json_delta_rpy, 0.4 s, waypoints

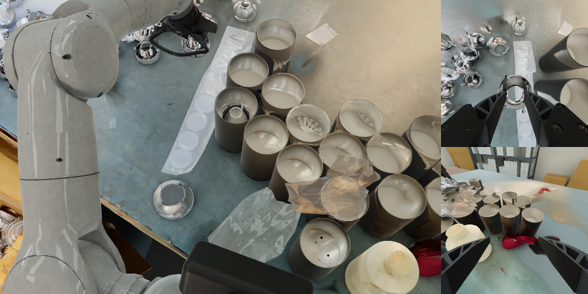R 255 -422 245, 76 29 -58, 36 -93 1, 89. L 607 302 180, 30 -6 -95, -2 -100 6, 38. Camera -2 1 989, 41 16 -90, 36 -93 0

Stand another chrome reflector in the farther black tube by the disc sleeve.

{"left": {"position": {"x": -36.0, "y": -134.2, "z": 51.9}, "rotation": {"roll": 3.3, "pitch": 2.7, "yaw": -18.9}, "grip": 0.37}}
